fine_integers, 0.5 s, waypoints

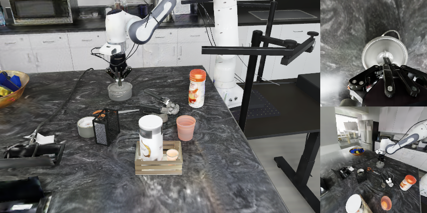R 570 50 79, 1 0 -100, -100 0 -1, 3. Camera 606 1318 685, -16 -85 -51, -98 19 -1
57037,4958,7867,-22123,22171,-50,332

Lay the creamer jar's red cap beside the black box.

56957,5012,7917,-22111,22267,59,2178
